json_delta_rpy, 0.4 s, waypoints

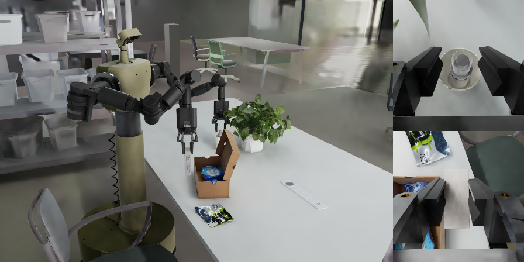R 423 -183 234, 16 -36 -92, -91 -41 0, 23. L 402 442 126, 19 -68 -71, -96 -27 0, 41. Camera 990 -1614 895, -32 88 -34, 94 34 0

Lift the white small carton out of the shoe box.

{"right": {"position": {"x": 3.3, "y": 0.6, "z": 2.8}, "rotation": {"roll": 0.1, "pitch": -0.3, "yaw": 0.1}, "grip": 0.16}, "left": {"position": {"x": -4.0, "y": 1.1, "z": 41.4}, "rotation": {"roll": -0.5, "pitch": 0.9, "yaw": 1.6}, "grip": 0.00}}
